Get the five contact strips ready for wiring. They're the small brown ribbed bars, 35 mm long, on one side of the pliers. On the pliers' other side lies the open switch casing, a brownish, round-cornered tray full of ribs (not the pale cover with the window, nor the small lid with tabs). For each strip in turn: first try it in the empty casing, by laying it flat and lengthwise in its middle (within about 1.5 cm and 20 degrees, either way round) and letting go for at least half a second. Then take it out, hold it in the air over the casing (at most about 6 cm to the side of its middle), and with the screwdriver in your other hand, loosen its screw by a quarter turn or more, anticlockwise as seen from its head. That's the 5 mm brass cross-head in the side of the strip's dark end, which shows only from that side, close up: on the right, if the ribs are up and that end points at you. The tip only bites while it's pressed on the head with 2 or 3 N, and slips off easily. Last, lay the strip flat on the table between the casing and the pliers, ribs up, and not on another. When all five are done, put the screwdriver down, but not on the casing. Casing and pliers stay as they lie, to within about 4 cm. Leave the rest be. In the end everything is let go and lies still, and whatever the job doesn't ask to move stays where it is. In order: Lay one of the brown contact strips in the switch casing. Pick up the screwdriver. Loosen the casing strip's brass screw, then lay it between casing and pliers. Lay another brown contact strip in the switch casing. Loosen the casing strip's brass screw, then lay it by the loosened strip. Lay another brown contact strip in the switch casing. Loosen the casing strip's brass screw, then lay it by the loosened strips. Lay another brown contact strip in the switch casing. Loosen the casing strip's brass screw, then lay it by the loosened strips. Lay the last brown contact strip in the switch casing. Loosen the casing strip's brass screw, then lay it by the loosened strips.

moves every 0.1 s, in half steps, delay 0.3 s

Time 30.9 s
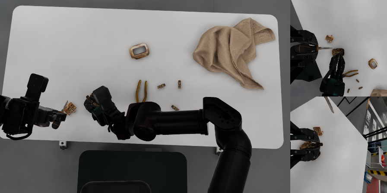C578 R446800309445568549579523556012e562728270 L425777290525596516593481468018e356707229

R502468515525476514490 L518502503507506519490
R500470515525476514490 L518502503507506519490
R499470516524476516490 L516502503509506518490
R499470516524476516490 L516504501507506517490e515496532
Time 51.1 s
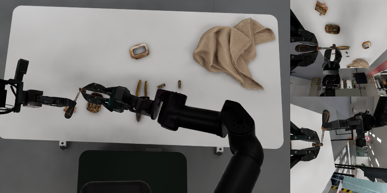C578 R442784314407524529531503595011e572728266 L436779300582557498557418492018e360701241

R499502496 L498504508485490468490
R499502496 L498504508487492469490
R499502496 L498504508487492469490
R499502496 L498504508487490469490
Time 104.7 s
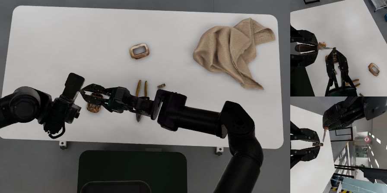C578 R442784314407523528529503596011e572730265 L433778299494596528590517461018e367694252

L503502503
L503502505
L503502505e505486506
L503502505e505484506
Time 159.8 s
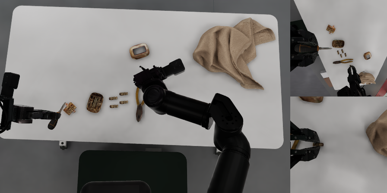C578 R519821327524597511540501408011e562729270 L423777289559580508580444480018e353699221

R450464493502476501490 L500500500504502508490
R441484488502470501490 L500498500504502508490
R449494488502476501490 L500500500502500507490
R447494490502476501490e481478515 L500500500503500505490
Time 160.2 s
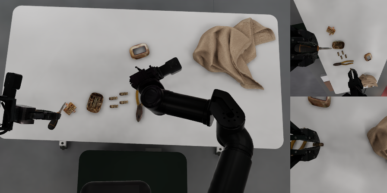C578 R515815325523597511544500410011e563724272 L422777289555583509582447478018e353699221

R439494487504472501490e474476517 L499500502503500505490
R445492489502474501490 L497500501503500505490
R447496488502474501490 L497500501502502507490
R438496489502472501490 L498500499502502507490
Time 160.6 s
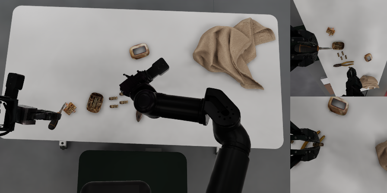C578 R503813322519597517562502422011e559722274 L423777289552585510584451477018e353699221

R445496487502476501490 L503500499503502505490
R445494489502476501490 L500500500503500505490
R441496488502472501490 L500500500502500507490
R446496491501476503490 L500500500502500507490
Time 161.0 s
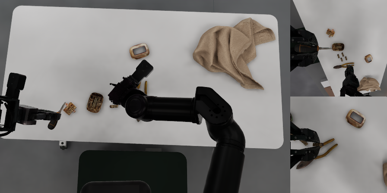C578 R490813319514597521576503435011e554720276 L422777289549586511586454475018e353699221

R449496490502476501490 L500500500503502505490
R440496490504472501490 L500498500505502506490
R445496489504476501490 L500498500504502508490
R449496490502476501490 L500500500502500507490
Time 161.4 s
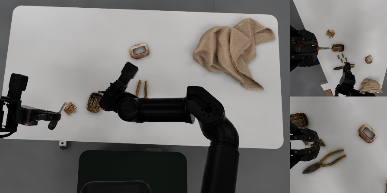C578 R479813316509597523587504450011e549719277 L422777289546588512587458475018e353699221

R440496490502472501490 L499500502502500507490
R448496492502476501490
R448498492502476501490e471506497 L502500501503502505490
R448498492502476501490e472510495 L500500500503502505490
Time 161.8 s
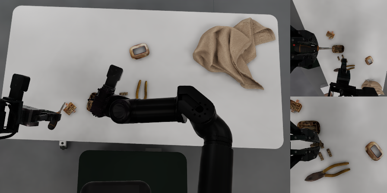C578 R466812312503597525595506468011e543719278 L422777289543589513589462474018e353699221

R448500486499480502490 L502500501503502505490
R472498495501490503490
R481508500502492501490
R484516499500492500490 L500498500501500504490
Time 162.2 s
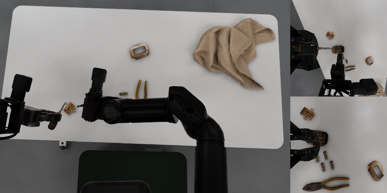C578 R457812310498596526599506484011e537720277 L422777289541590514589464473018e353699221

R483518495500492500490e488520492
R488514498500494500490e494522492
R493516496
R499512502
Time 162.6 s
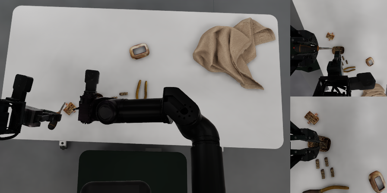C578 R451814309495596526599507492011e533720277 L422777289539591514590466472018e354699222

R501514503
R501514503
R502512501e500518492
R499508502e502518492
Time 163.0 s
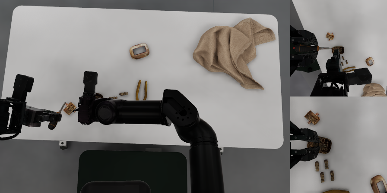C578 R449817308494596526600507495011e532725275 L422777289538591514590467472018e354699222

R502506501
R503502505500500500514
R503502503500500500509
R505500504500502500507
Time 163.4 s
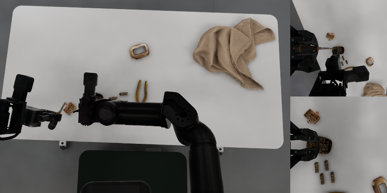C578 R449819308494596526600507496011e532728274 L422777289538591514590467472018e354698222

R505500504
R503500503
hold
hold
